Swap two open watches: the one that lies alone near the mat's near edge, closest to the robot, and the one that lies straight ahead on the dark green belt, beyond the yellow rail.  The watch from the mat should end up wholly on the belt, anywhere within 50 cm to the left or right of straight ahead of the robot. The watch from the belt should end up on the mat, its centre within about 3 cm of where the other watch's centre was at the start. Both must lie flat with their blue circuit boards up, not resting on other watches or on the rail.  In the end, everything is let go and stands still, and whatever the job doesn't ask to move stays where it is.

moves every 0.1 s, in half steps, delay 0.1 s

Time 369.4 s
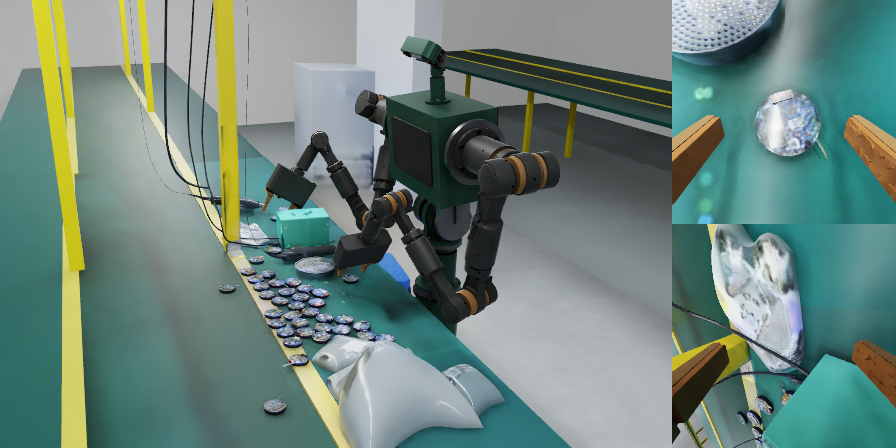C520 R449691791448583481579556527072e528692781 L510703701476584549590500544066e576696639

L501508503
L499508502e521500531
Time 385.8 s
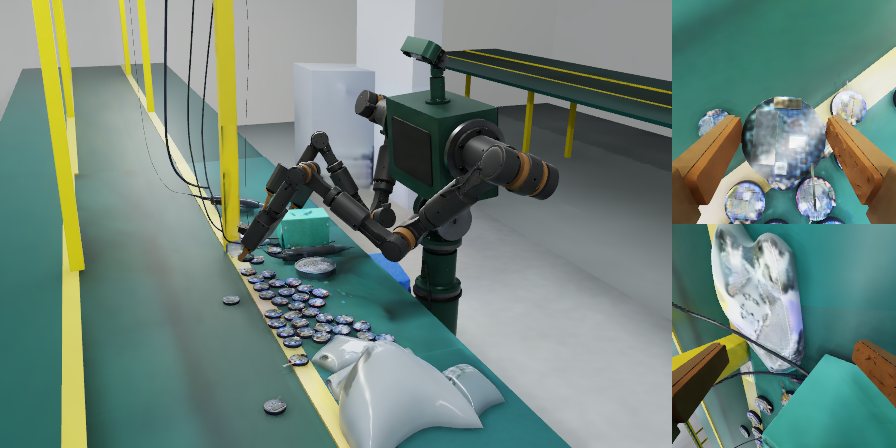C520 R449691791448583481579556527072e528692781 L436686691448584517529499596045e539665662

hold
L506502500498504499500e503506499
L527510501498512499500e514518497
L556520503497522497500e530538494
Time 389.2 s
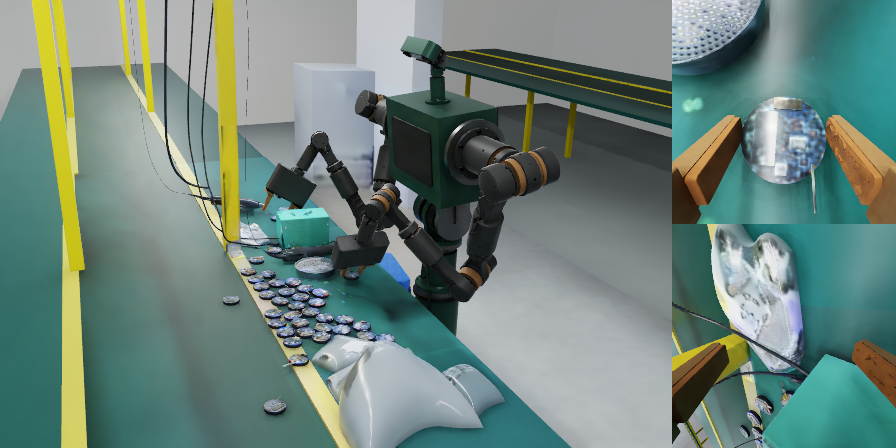C520 R449691791448583481579556527072e528692781 L510704702482584552594500534045e583692662

L499506502e508494518
L499504502e510492520
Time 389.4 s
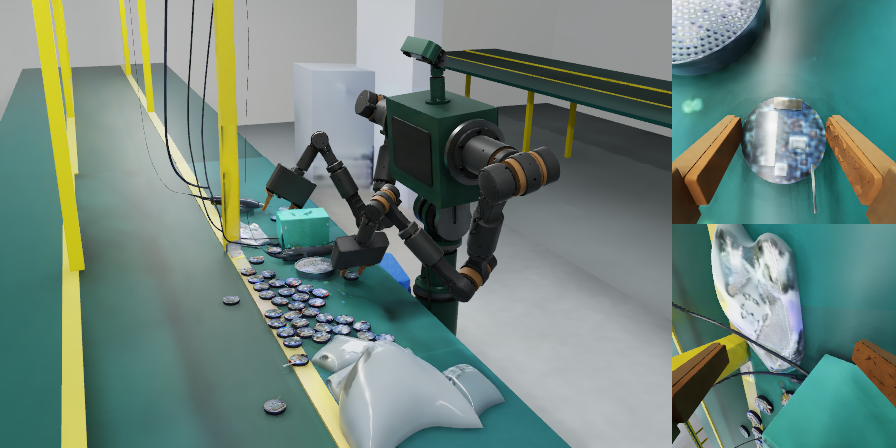C520 R449691791448583481579556527072e528692781 L510704701482584552594500534045e584692663

L501504504
L499504502
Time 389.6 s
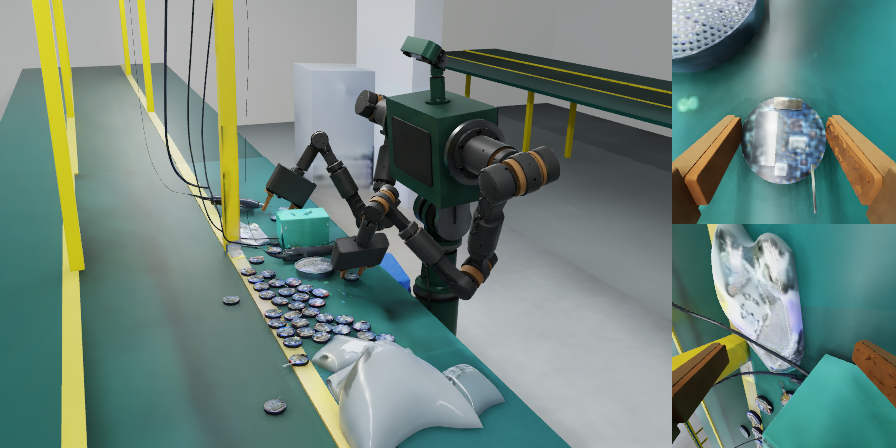C520 R449691791448583481579556527072e528692781 L510705702482584552594500534045e585691665

L500504500
L499504502
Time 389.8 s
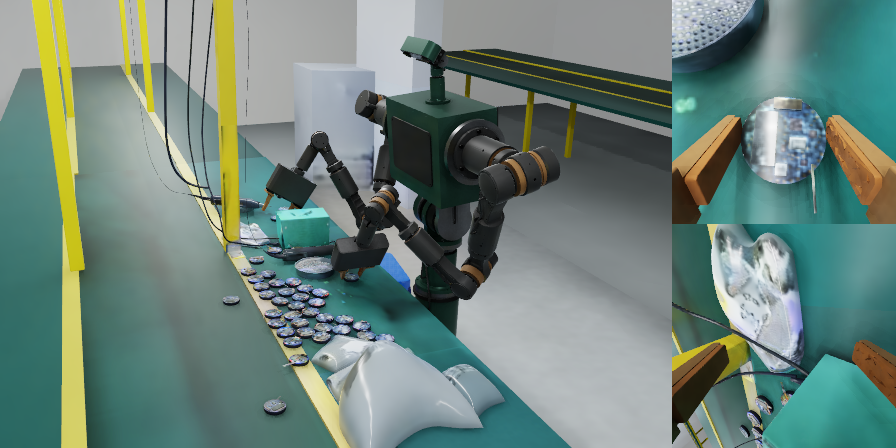C520 R449691791448583481579556527072e528692781 L510705702482584552594500534045e585691665

L499506502e507494515
L500506500e508494518
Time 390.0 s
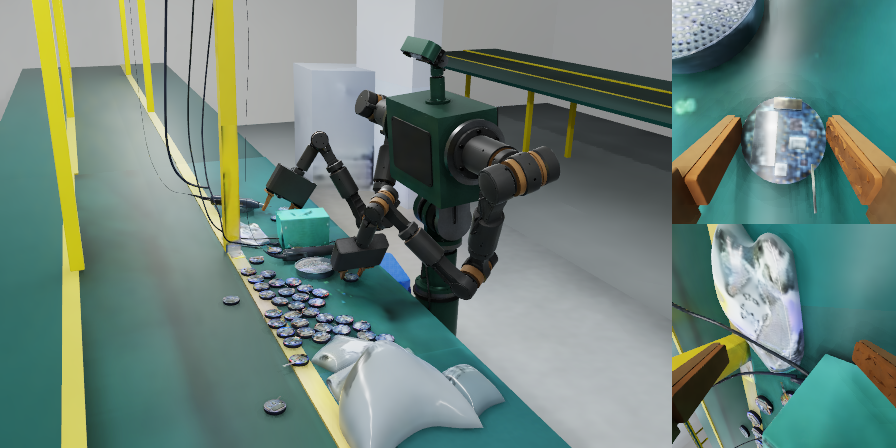C520 R449691791448583481579556527072e528692781 L509706702482584552594500534045e585691665

L501504503
hold
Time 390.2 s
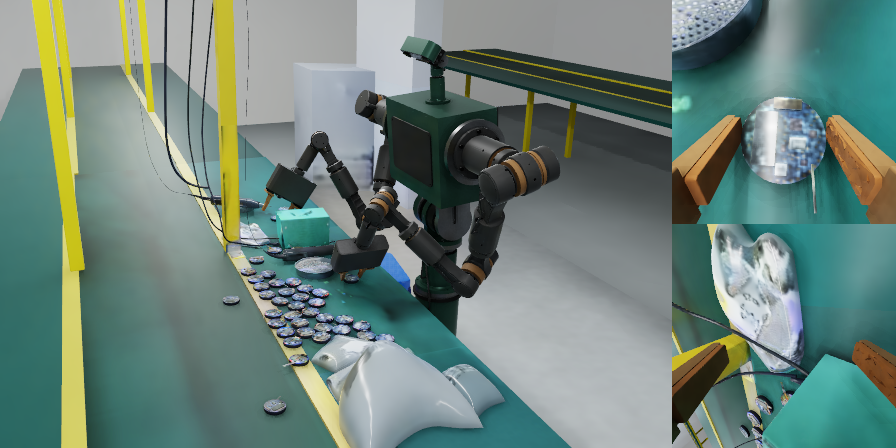C520 R449691791448583481579556527072e528692781 L509706702482584552594500534045e586691667

hold
hold
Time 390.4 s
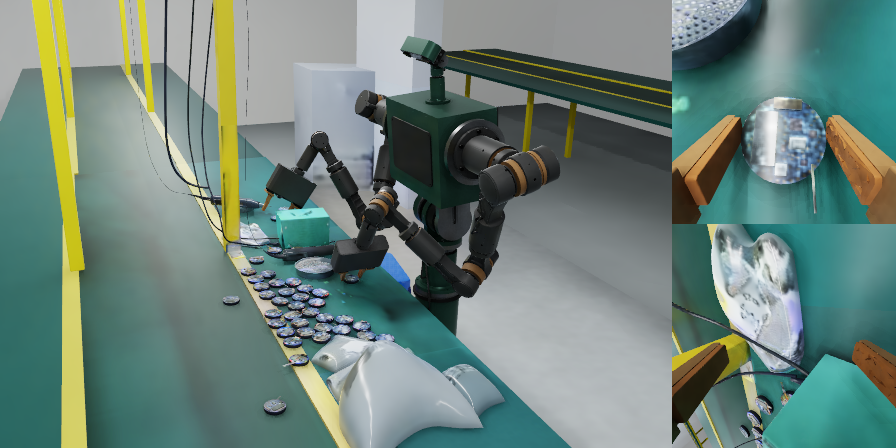C520 R449691791448583481579556527072e528692781 L510707702482584552594500534045e586691667

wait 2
L500500500500500500517
L500500500500500500517
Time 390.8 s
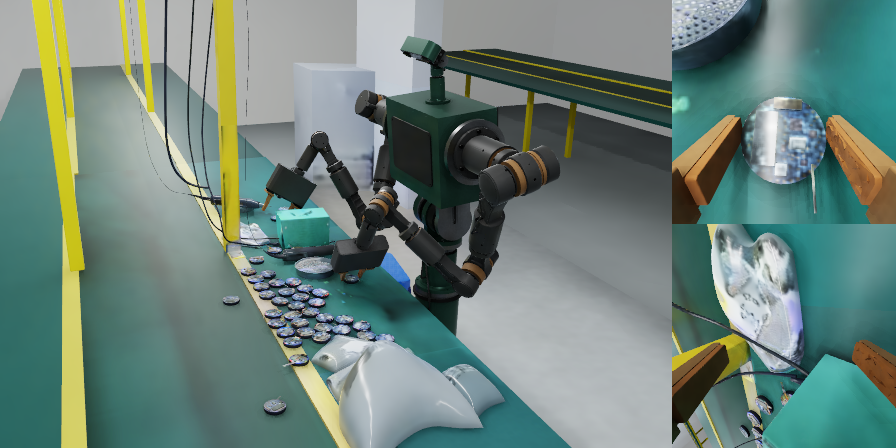C520 R449691791448583481579556527072e528692781 L510707702482584552594500534045e586691667

L500500500500500500510
hold
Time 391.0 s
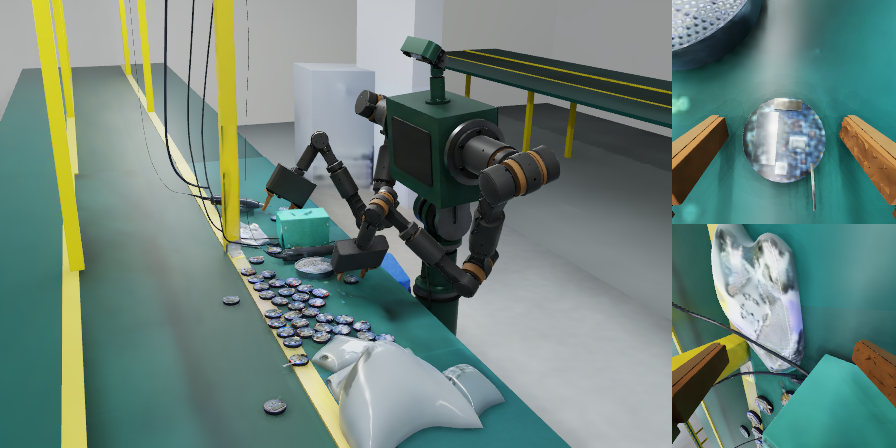C520 R449691791448583481579556527072e528692781 L510707702482584552594500534061e586691667

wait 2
L503476492
L505450485
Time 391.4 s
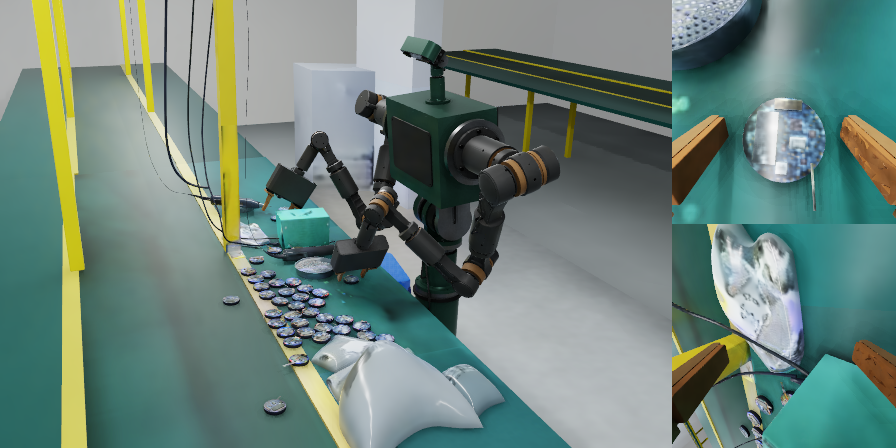C520 R449691791448583481579556527072e528692781 L510706702482584552594499534062e586690667

L503420469
L500402453
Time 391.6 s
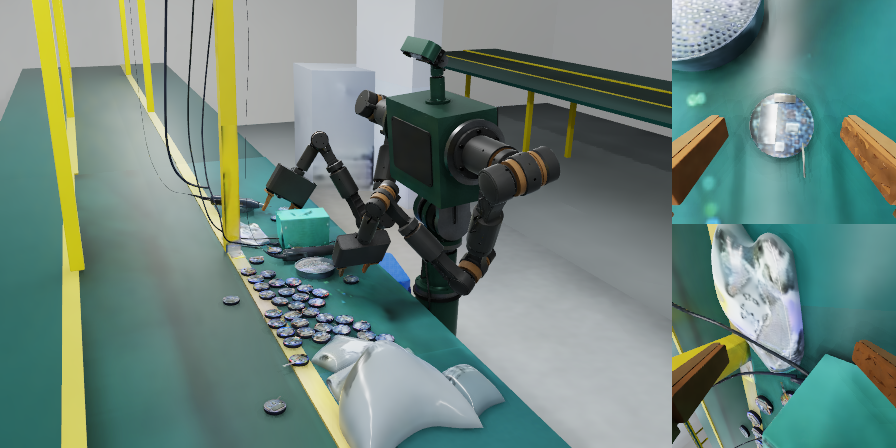C520 R449691791448583481579556527072e528692781 L511702700482584551594499534062e584690668

L495438473
L494482494
